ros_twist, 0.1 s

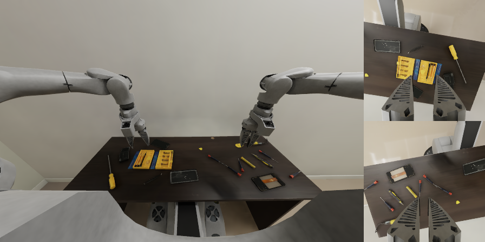R 196 -339 180, 7 0 -100, 17 99 1, 26. L 197 261 179, 7 0 -100, -18 98 -2, 75. Base. Camera -239 23 592, 86 0 -50, 0 -100 0

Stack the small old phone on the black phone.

right_twist: {linear: {x: 0.000, y: 0.000, z: 0.000}, angular: {x: 0.00, y: 0.00, z: 0.00}}
right_gripper: {position: 0.027}
left_twist: {linear: {x: 0.000, y: 0.000, z: 0.000}, angular: {x: 0.00, y: 0.00, z: 0.00}}
left_gripper: {position: 0.074}
cmd_vel: {linear: {x: 0.048, y: 0.006}, angular: {z: 0.00}}
